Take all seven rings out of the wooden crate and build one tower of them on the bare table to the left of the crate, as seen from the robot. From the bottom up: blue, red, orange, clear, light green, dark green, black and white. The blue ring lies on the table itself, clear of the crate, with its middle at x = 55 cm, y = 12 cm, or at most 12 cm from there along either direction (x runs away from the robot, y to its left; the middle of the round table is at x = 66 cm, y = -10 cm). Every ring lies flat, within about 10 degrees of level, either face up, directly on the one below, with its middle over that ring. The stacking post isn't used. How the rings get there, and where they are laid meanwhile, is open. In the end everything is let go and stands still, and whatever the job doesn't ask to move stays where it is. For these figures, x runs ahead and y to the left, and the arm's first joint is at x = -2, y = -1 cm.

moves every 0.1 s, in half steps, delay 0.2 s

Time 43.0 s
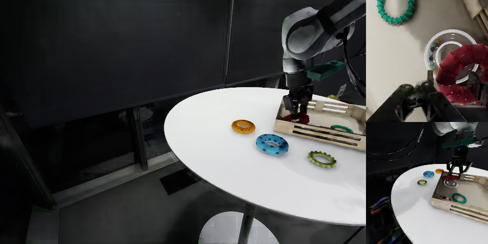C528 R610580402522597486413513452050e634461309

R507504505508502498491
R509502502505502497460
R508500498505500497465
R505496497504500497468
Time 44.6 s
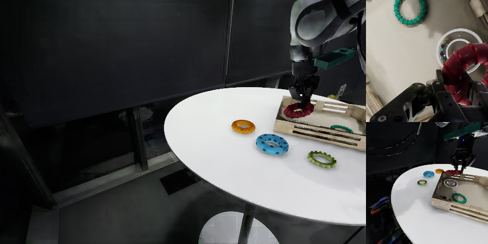C528 R612565404520598493411515456029e637455302

R418446411499494527490
R419470413499496527490
R418492421501498526490
R419506427504500528490
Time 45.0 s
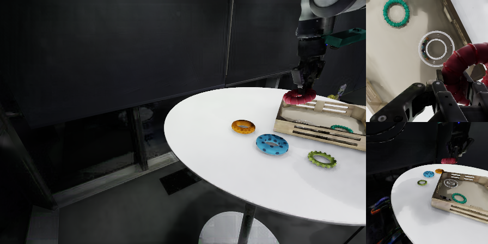C528 R602553394509599496411507454029e642449292

R420512429506500527490
R422526430505500525490
R425536434505500525490
R428544437505502525490
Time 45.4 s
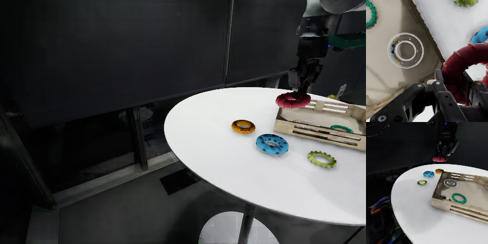C528 R591555385498600500411498454029e644446285

R438556448505502523490
R449562460504502522490
R461560469504500518490
R467552478501500516490
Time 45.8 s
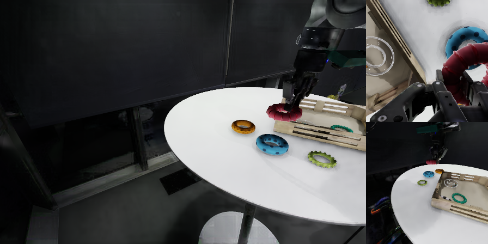C528 R582563376488599503412490454029e644445281

R476534491500498512490
R478530501500496510490
R481530506500496508490
R481530506499496506490
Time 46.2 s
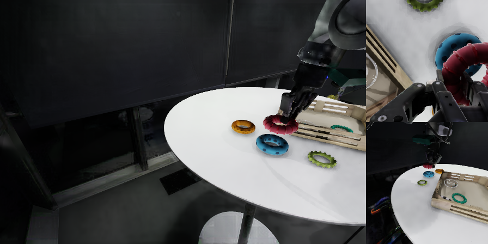C528 R579569372483598505412487455029e643445281

R481532508499496504490
R481530508499496504490
R479528508499496504490
R479526508499496506490
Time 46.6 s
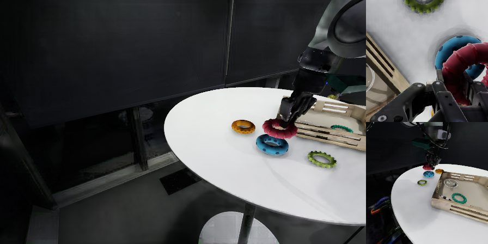C528 R579573372482598505412486455029e643445283

R481524508499496506490
R481518508499496506490
R484514510499496504490
R484510510
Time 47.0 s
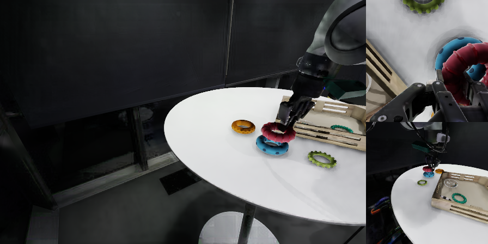C528 R579576372482598505412486455029e642446284

R484506510
R484506510
R484506510
R486506511
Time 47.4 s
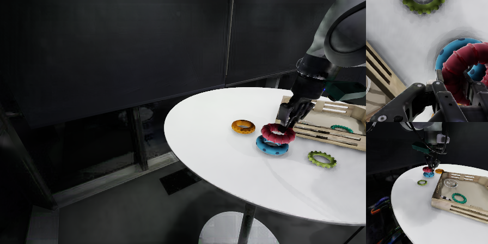C528 R579576372481598505412486455029e641446284

R488504513
R492502512
R498500509
R501500504
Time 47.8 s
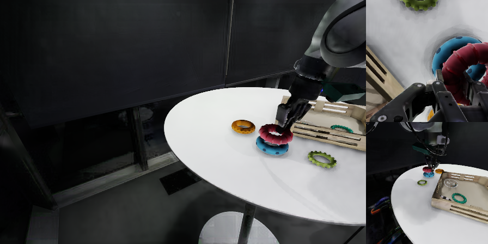C528 R577577372480598505413484453029e640447285

hold
R504498497
R502498498
R501498496
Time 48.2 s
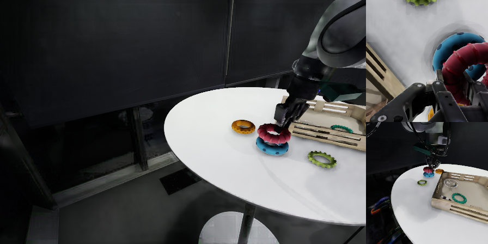C528 R577577373480598505413484453029e640447286

R501498496
R501498496
R502498498
R504498497
R504498497
R502502498
R500504500
R500510500
R500516500
R500518500
R500520500
R500516500
R498512502
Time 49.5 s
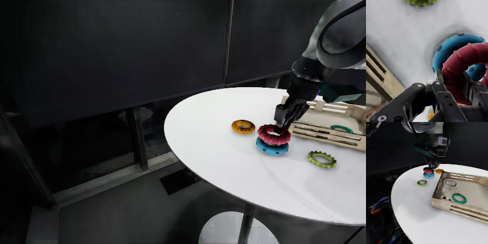C528 R577578373480598504413484454029e640447287

R498508502
R499506504
R499506504502500502518
R499506504502500502518
